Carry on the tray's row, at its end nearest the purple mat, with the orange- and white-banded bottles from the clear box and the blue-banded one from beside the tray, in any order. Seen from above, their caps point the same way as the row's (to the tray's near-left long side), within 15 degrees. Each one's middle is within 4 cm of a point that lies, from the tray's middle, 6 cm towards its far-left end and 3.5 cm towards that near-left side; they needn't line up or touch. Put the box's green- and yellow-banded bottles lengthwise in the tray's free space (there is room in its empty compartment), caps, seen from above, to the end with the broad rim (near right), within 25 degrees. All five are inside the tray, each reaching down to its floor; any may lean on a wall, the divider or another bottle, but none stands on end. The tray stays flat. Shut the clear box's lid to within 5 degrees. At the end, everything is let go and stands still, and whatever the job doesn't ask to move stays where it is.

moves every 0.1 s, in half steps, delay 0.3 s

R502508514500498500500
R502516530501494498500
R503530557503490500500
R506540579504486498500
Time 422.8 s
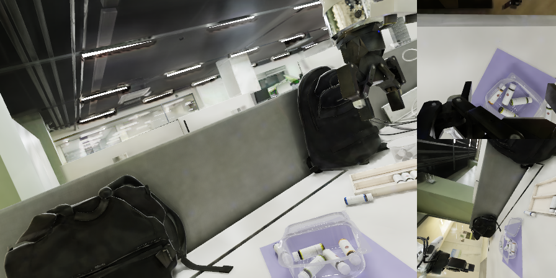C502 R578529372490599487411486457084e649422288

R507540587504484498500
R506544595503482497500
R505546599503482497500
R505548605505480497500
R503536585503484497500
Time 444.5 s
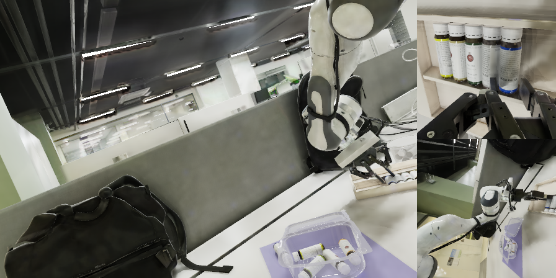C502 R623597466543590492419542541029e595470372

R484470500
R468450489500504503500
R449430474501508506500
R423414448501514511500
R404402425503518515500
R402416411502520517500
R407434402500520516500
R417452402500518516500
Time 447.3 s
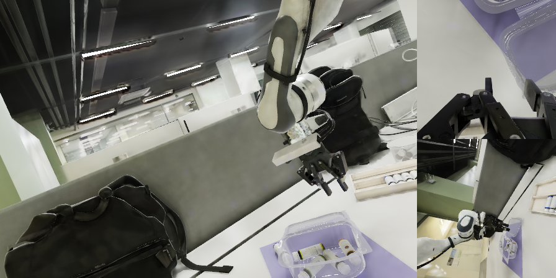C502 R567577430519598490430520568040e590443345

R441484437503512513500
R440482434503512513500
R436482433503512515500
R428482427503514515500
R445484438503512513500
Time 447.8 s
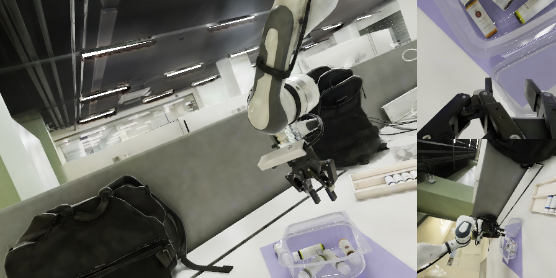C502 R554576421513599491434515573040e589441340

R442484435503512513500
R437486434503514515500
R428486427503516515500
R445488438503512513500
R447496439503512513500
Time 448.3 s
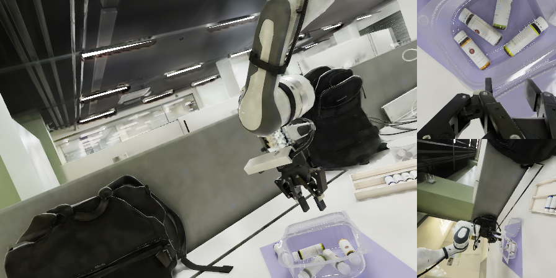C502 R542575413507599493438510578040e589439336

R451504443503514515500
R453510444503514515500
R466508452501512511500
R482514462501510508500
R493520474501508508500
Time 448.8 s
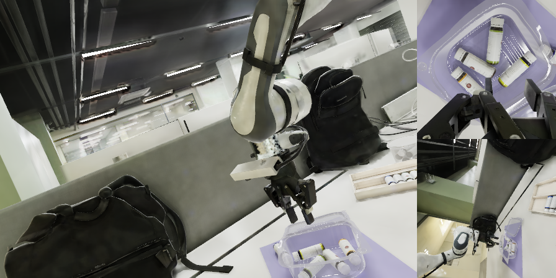C502 R532575405502600495443505582040e588439333

R498526480502506507500
R500528484502506507500
R498526486502504507500
R499520489501504506500
R499516489
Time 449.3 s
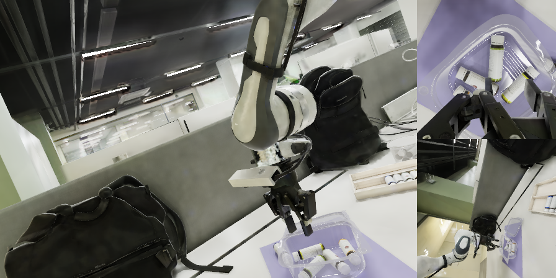C502 R528579400497600496448502585040e587439331

R499516492
R499518492
R499514492
R498510493
R496506492
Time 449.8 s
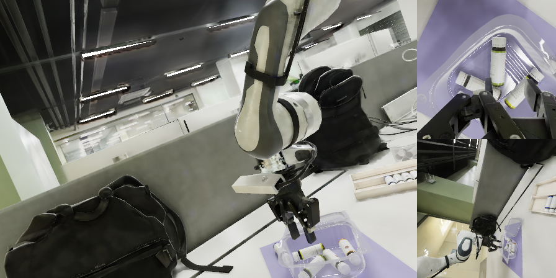C502 R528583399496600496450501586040e585440332

R496502492
R495500493
R497500495
R499500494
R502500494
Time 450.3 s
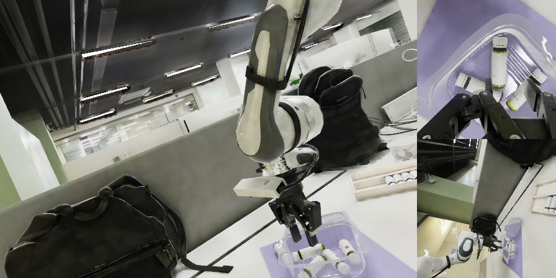C502 R528584399496600496450501587040e584441332

R502498494
R501496496
R501494496
R500494497
R500494497
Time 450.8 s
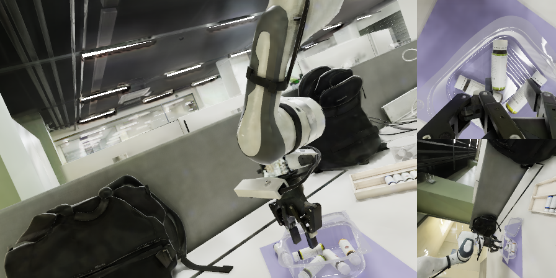C502 R528585399494600496450500586040e585441333

R500494497
R503494497
R503496497
hold
hold
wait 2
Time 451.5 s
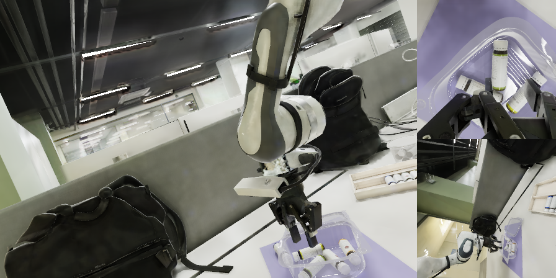C502 R528584398494600496449500586040e585441333

hold
R500514500
R498528499
R498544499498500499500
R497558503
R498552509
R496550512
R493548512
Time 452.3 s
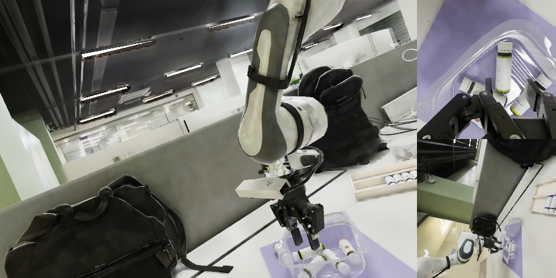C502 R528586397494600495449501586040e585441333

R490546512
R489544514
R487542516
R487538516
R487538516
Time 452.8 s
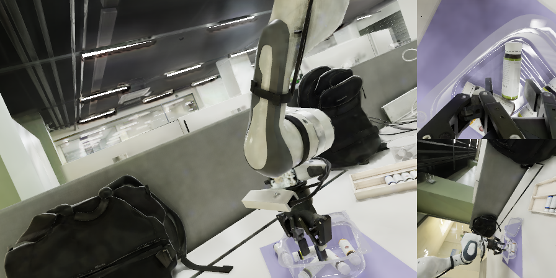C502 R529592396494600495449502586040e583444335

R487532516
R487532516
R487532516
R487528516
R487526516
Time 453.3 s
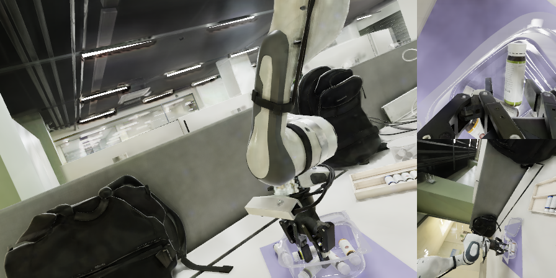C502 R529596395494600495449502586040e581446336

R489522514
R489520514
R489520514
R489518514
R490518512
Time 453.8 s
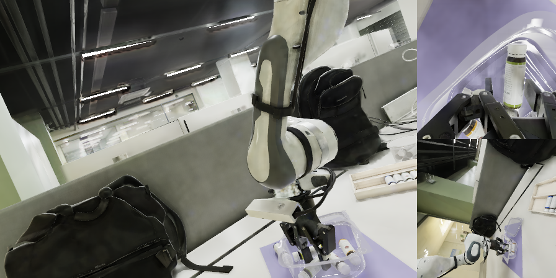C502 R529598396494600495449502586040e580447336

R492514509
R495508506
hold
hold
R501494498
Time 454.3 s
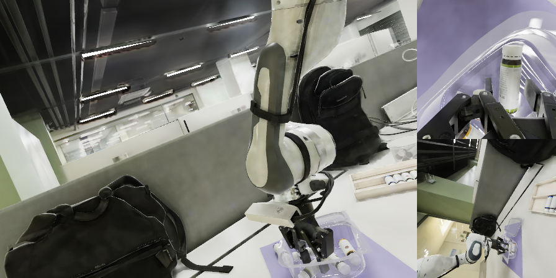C502 R528600397495600495449501586040e579449337

R503494497
R503494497
R503494497
R503494497
R503494497
R503494497
R503494497
R503496497
R504496495
R504498495
R505498497
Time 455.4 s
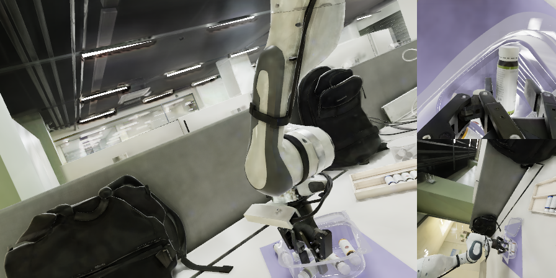C502 R527600398494600496449501586040e578450337

R505500497
R503500497
R501500498498500499460
R501500498498500499460
R500500500498500499463
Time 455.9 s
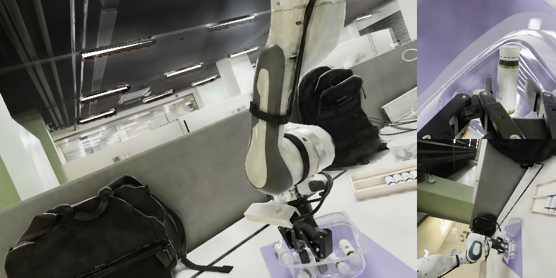C502 R528600398494600495449501586040e578450337

R500500500498500499472
R500500500498500499477
R500500500498500499478
R502486504498500499478
R502470510
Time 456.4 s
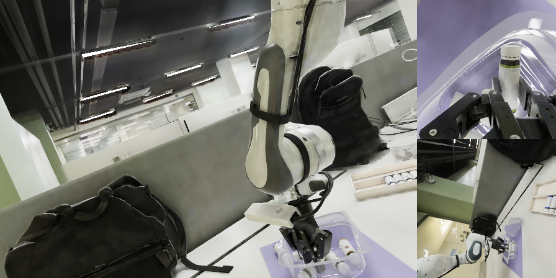C502 R528600397494600495450501586022e579449337

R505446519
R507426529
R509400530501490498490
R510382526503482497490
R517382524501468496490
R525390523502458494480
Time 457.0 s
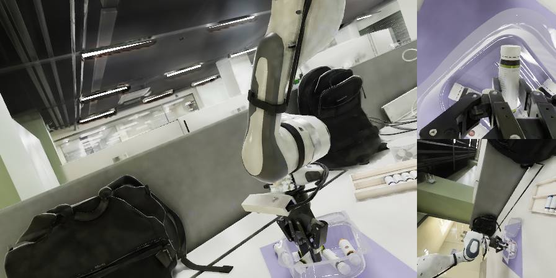C502 R528595399494600494450502586022e581447337

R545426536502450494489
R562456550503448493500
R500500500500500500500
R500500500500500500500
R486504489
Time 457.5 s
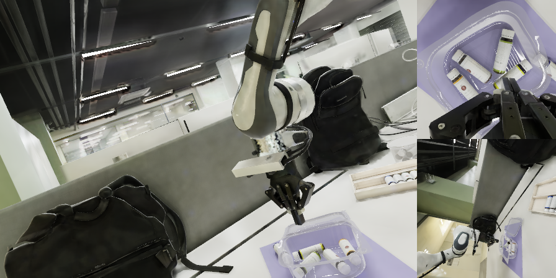C502 R531574406496600493432503573000e590437335

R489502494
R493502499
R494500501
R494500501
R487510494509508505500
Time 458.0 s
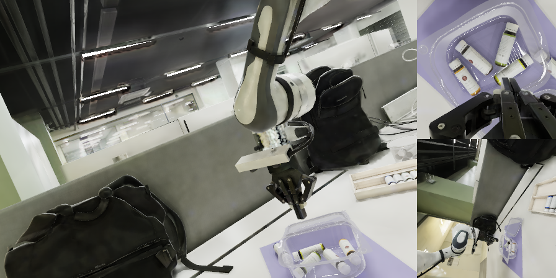C502 R533573406496600492430503571000e592436335

R480518489515514507500
R472530480524524512536
R470538471529532515536
R470544468531536519532
R473546470532536521524
R479550481526530516516
R485554490520522511507
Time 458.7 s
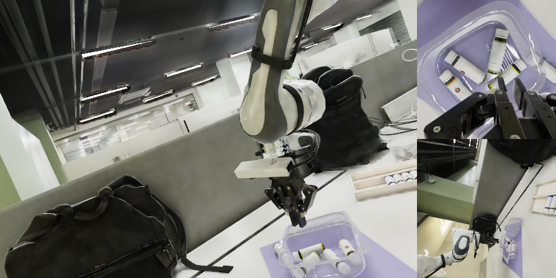C502 R529577404490599503437491577016e590437333

R489546501513516506500
R491544511509510502500
R493540515506508502500
R492536517506506502500
R489534517503506503500
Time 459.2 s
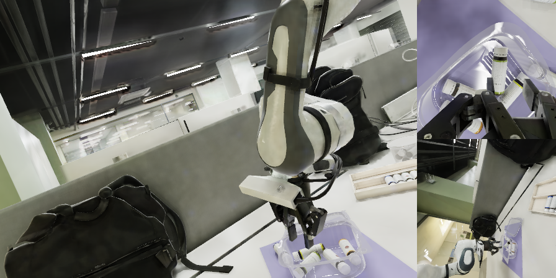C502 R526584399484597516448478583036e586439330

R488532518503504503500
R486530520
R485530521
R486530520
R486526520
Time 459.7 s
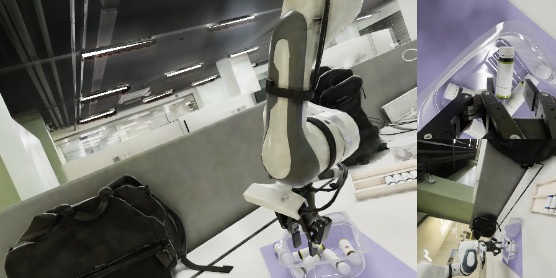C502 R526588399484597517450477583036e584441331

R488522518
R488518518
R488514518
R488514518
R489514517
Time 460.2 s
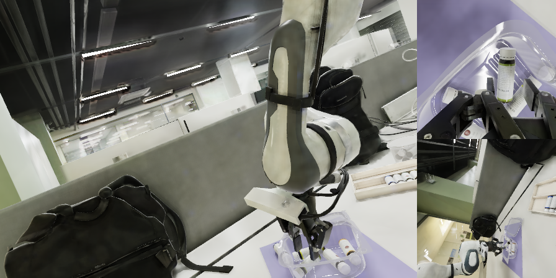C502 R526590399484597517451477584036e583443333

R490514515
R494512511
R497506507
hold
hold
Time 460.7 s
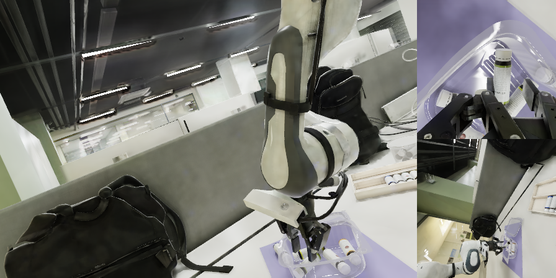C502 R525592401483597518451476584036e582444333

R500494497
R501496496
R503496497
R503496497
R503496497
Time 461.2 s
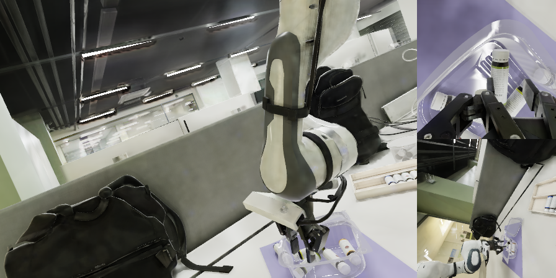C502 R524593402483597519451475584036e581446334

R503496497
R503496497
R503496497
R503496497
R503496497
R503496497
R504496495
R504498495
R504498495
R504500495
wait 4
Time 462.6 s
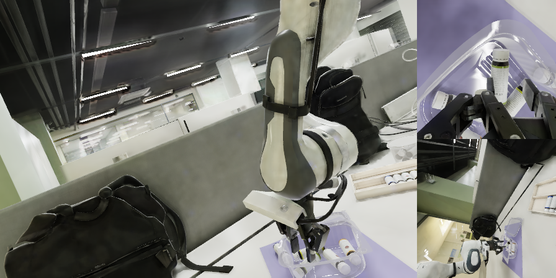C502 R524592402483597519451475584036e581445334

hold
R501510498
R504518498
R504518501
R503522505
R501524511
R500528513
R499532514
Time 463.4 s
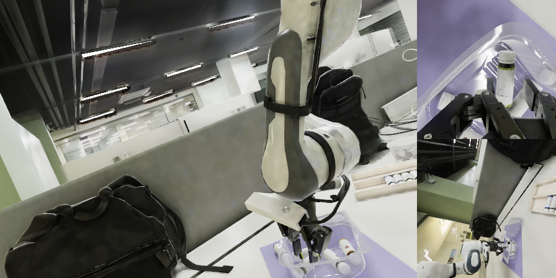C502 R525593400483597518451476584036e581445334

R499534514
R497534516
R495534516
R493528518
R491524518
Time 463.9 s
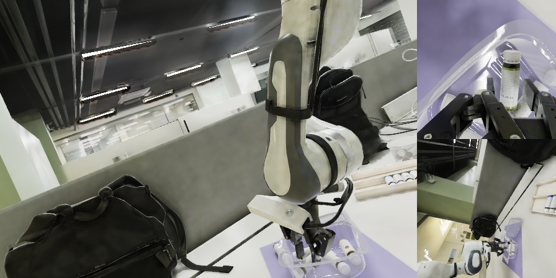C502 R526595399483597517451477584036e581446335

R489520520
R491520518
R491520518
R491520518
R491518518
R493514512
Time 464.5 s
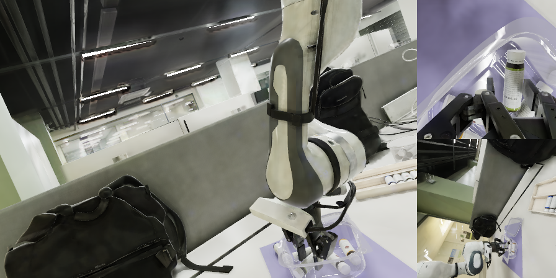C502 R526597399484597517451477584036e580447336

R494508508
R496500502
hold
hold
R503500497
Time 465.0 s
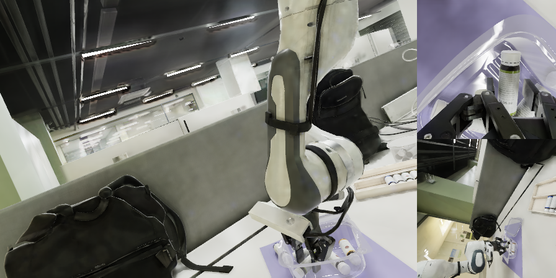C502 R525599402483597519451475584036e579450338

R503500497
R503500497
R503500497
R503500497
R503500497
R503500497
R503500497
R503500497
R503500497
R503500497
R503500497
R503500497
R503500497498500499464
R503500497498500499464
R503500497498500499467
R501500498498500499476
R501500498498500499478
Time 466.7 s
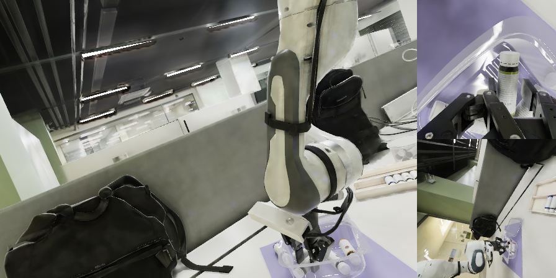C502 R525599402483597519451475584028e579450338

R501500498498500499478
R508486496498500499478
R513472493
R522450489
R527430486
R529396483502494501490
R530370478502488501490
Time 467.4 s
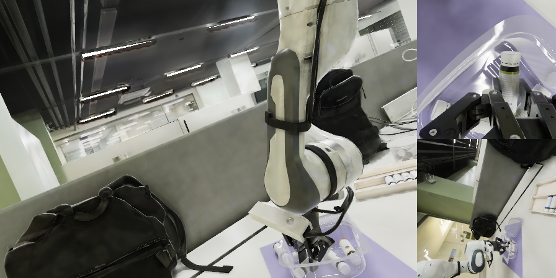C502 R526599401484597518451476584022e579449337

R530360485501474496490
R530360491501462493490
R544388515499452492490
R559418535499448492490
R552448534502462494490
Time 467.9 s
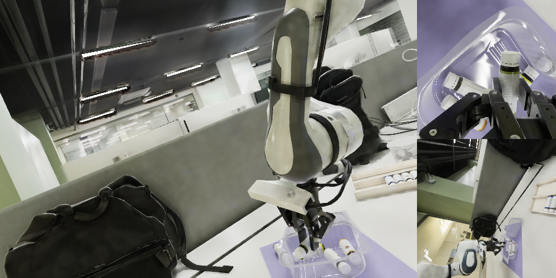C502 R530585400485597517445477580022e586439331

R556470548502464494490
R558482555503464493490
R553486556502464494490
R555486562502462494490
R554484570502460494490
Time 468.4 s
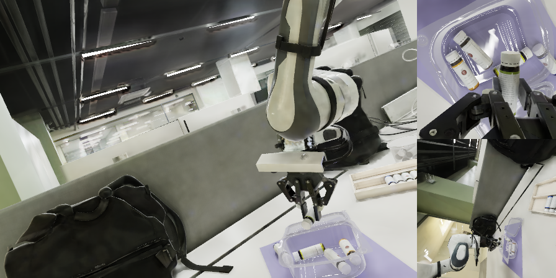C502 R539574405487598512425482564022e597432331

R546482568504462495490
R548484575504462495490
R548488577504460495490
R543490574503462493490
R548494580503462493490
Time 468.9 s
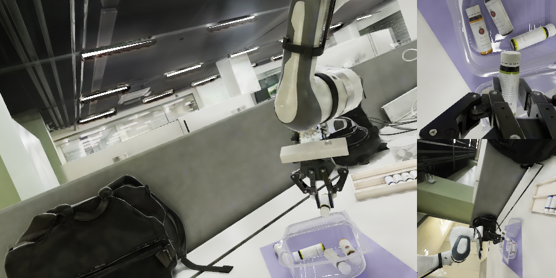C502 R552575414489599508412486545022e601432336

R550498584505460491490
R546500580505462491490
R550502584505462491490
R553502587503460490490
R549502583505462491490
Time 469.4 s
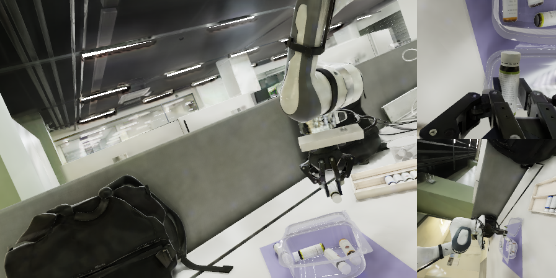C502 R563574425491599506403490524022e604432342

R552502588505462491490
R554502590505460491490
R550502584503462490490
R553502587503462490490
R555502591503460490490
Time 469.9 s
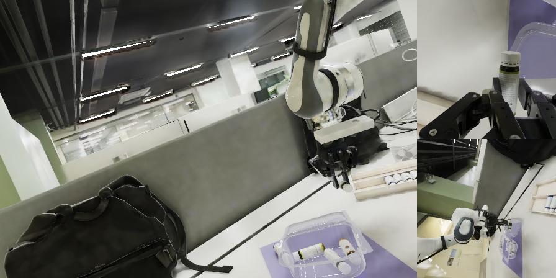C502 R573575435494600505400494504022e606435347

R552502585505462491490
R556504589505462491490
R560504592503460490490
R553504587503464490490
R556502589503462490490
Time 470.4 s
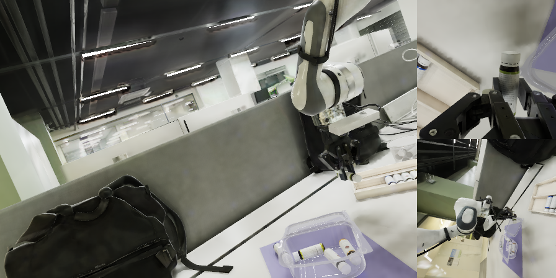C502 R585576447498600503402499478022e608438355

R558504593504460488490
R555504588505462491490
R558504591505462491490
R561504593504460488490
R558504588504464488490
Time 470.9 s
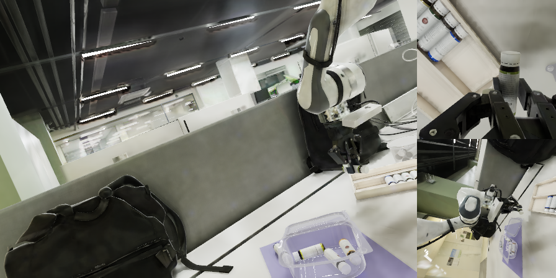C502 R596577458502600503410503456022e611443361

R558506591504460488490
R561510593504458488490
R553510584503464490490
R553524581503460490490
R552536583504454488490
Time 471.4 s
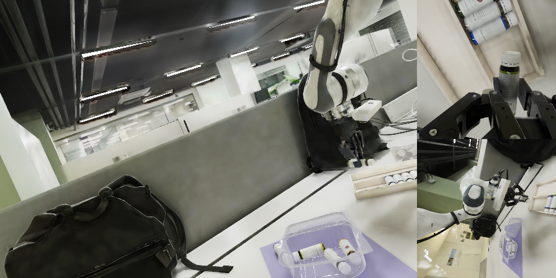C502 R607579469506600505423507437022e614448368

R536554567504456488490
R523562554506464489490
R509556543506474492490
R501548540509482495490
R500538538510488498490
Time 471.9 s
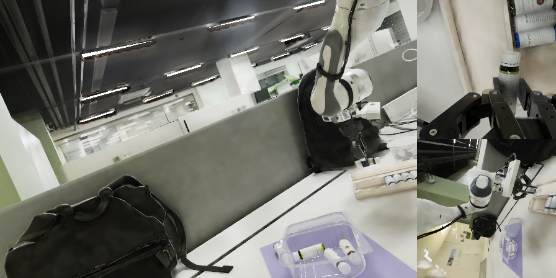C502 R617585478510599505441510420022e617455375

R501528540510494498490
R504518539510496498490
R504514539510496498490
R504512537510496498490
R504514537510496498490
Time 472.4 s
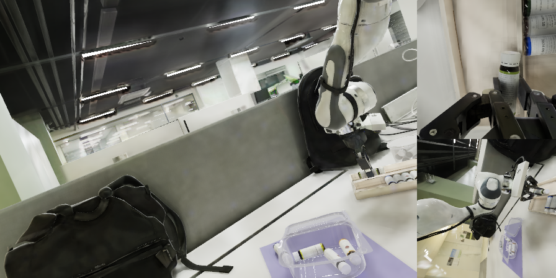C502 R617594478511599505448510415022e617461378

R504520534508496499490
R503526531508496499490
R503524528508498499490
R501520527508498499490
R500518523508498499490
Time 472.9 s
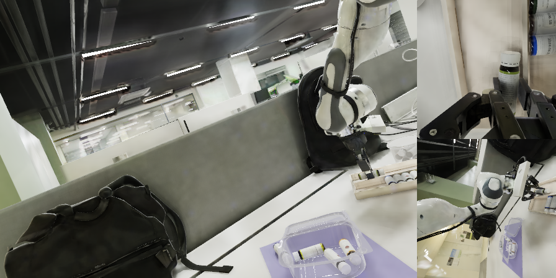C502 R617596479512599505448511415022e617463379

R498516522506498499490
R499512520506498499490
R499510520506498499490
R501508518506498499490
R502502517
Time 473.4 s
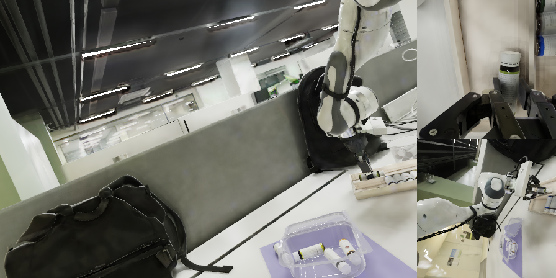C502 R617597481512599507449512415022e617464380

R502496514
R501490511
R502492507
R500496503
hold
